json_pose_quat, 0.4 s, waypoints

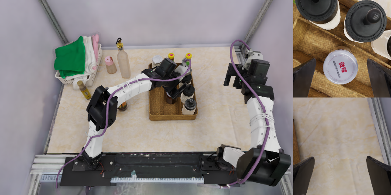R 328 -378 226, 79 -17 -59, -20 -98 0, 87. L 357 -100 118, 32 -61 -72, -88 -47 0, 88. Camera -175 13 952, 50 4 -87, 1 -100 -4
{"right": {"position": [0.328, -0.378, 0.226], "rotation": [0.048, 0.887, -0.091, 0.449], "gripper": 0.087}, "left": {"position": [0.357, -0.100, 0.118], "rotation": [0.192, 0.797, -0.477, 0.318], "gripper": 0.088}}

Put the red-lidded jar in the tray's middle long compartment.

{"right": {"gripper": 0.088}, "left": {"position": [0.336, 0.053, 0.194], "rotation": [0.153, 0.847, -0.345, 0.375]}}
